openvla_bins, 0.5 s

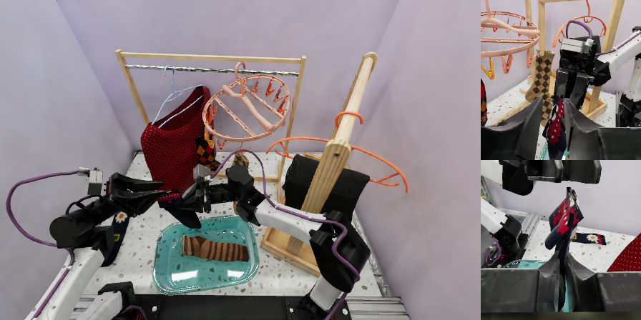R -180 134 633, -98 10 -15, -17 -76 63, 4. L -222 76 570, 86 -51 3, 39 62 -68, 29. Camera 851, -1 -69 -72

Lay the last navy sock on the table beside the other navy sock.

128 128 128 127 127 128 0 130 116 116 127 127 127 90
